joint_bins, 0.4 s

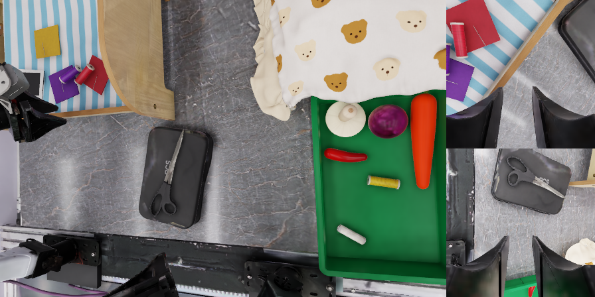R joints 66 53 69 -67 -2 -37, 100 -117 262, 22 61 -76, 92 12 37, 29. L joints -13 97 91 -56 21 30, 369 171 199, 33 -46 -82, -76 -65 6, 34. Camera 301 -349 675, -1 29 -96, 1 -96 -29

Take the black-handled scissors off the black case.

128 128 128 128 128 128 85 97 110 108 133 99 85 104
